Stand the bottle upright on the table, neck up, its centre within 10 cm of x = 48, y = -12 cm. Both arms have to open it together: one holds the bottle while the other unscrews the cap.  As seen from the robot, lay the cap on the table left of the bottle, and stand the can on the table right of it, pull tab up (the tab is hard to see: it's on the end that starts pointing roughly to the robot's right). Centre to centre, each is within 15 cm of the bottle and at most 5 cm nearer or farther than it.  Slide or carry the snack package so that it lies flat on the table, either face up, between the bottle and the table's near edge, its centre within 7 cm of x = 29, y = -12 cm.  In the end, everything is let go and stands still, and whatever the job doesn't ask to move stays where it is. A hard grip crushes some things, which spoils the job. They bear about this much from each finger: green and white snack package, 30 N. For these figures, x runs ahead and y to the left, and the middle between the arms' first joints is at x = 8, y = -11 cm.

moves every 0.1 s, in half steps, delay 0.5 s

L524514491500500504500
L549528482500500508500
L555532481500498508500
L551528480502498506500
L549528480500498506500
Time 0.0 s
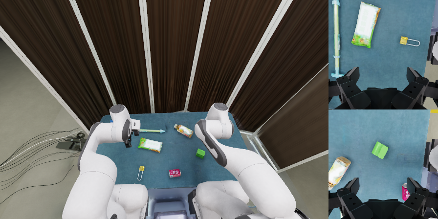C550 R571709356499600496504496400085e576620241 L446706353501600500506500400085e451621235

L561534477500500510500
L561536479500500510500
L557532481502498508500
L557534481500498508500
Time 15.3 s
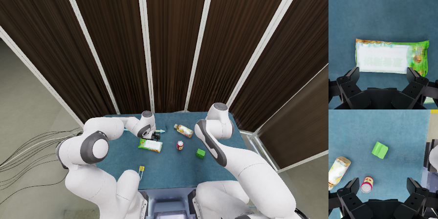C550 R571709356499600496504496400085e576620241 L476756378502600495402503521085e423624302

L496502494
L498502494
L498502494
L496502494
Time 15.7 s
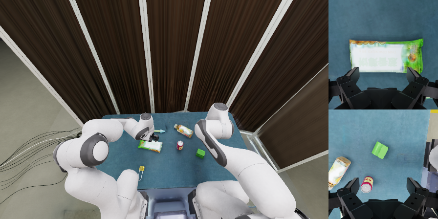C550 R571709356499600496504496400085e576620241 L473757378501600500403501524085e423622300

L496502496
hold
hold
hold
L500530500
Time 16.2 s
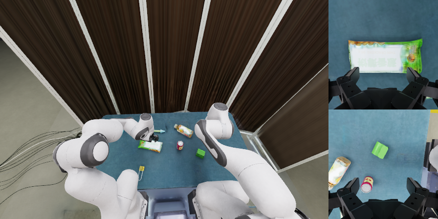C550 R571709356499600496504496400085e576620241 L473757378500600500403500524085e424622299

L500560500502500500500
L500568500
L500564502
L496564506
L500556506
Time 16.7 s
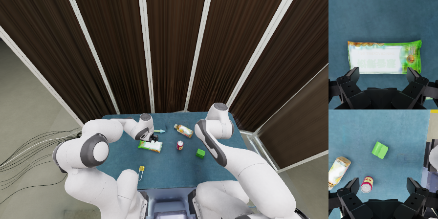C550 R571709356499600496504496400085e576620241 L472757377500600500403500524085e424622300

L502542502
L515518485500496500500
L528510461500492500500
L543506440500490500500
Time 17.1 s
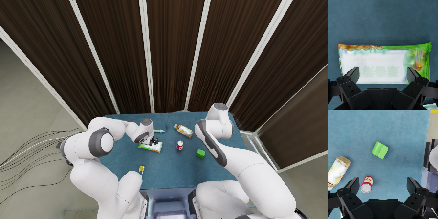C550 R571709356499600496504496400085e576620241 L472772377500600500403500524085e424627310

L545504434498490500500
L536504450498492500500
L534504452498492500500
L539504446500490500500
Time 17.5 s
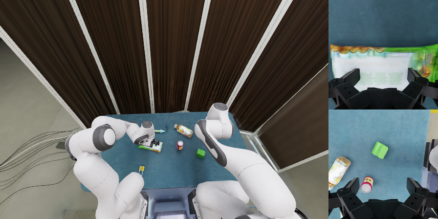C550 R571709356499600496504496400085e576620241 L474776376500600501402500522085e425630315

L537504446500492500500
L537504448498494500500
L537504448498492500500
L534504450498492500500
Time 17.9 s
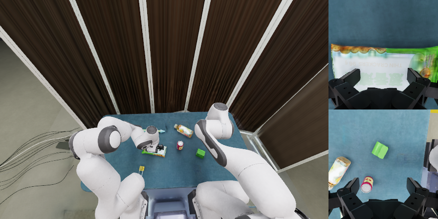C550 R571709356499600496504496400085e576620241 L483777365500600501401500515085e431627313

L537502446500492502500
L539502448500490500500
L536502450498492500500
L537504448498492500500
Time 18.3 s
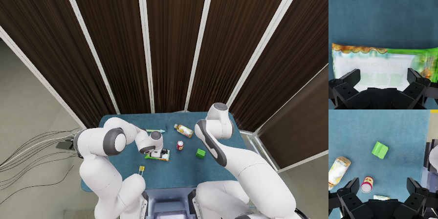C550 R571709356499600496504496400085e576620241 L490777355501600501400501509085e438624311

L537502448500490500500
L534502450500492500500
L534502450500492502500
L536504450498490500500
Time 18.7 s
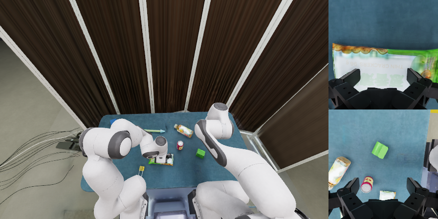C550 R571709356499600496504496400085e576620241 L499777345501600501400501503085e444622310

L524474463498494500500
L505442484
L484436507500498502500e437472429
L476430505498488502500e374494464
